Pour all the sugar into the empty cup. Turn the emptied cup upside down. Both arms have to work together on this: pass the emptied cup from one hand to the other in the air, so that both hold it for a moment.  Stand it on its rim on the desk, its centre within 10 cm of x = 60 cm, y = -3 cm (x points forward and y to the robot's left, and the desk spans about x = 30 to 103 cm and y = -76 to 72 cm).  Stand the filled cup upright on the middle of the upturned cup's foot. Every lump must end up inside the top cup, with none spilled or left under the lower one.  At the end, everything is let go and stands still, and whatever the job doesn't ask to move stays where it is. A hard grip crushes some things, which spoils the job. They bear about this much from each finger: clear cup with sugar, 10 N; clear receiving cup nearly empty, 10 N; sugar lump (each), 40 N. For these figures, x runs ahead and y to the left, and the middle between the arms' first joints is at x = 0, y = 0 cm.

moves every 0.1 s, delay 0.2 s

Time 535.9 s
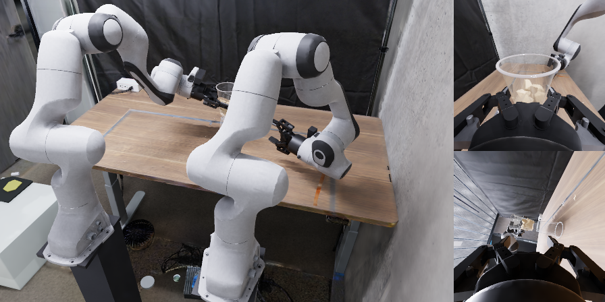C536 R541677529430493571507598516085e536576456 L504667565594530483482500402075e399574494

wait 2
L501505501
L501509500
L502512501501500500500
L503512501
L504513502
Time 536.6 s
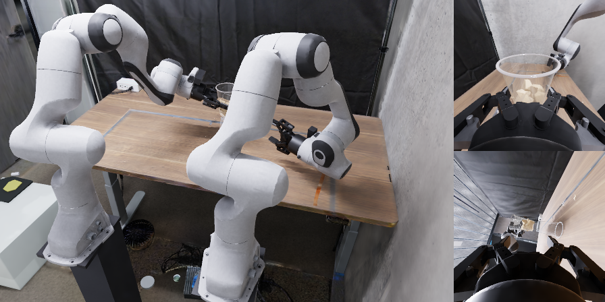C536 R541677529430493571507598516085e536576456 L504668564594530483482499402075e399574494

L504515502
L504516503
L505517503
L505514503
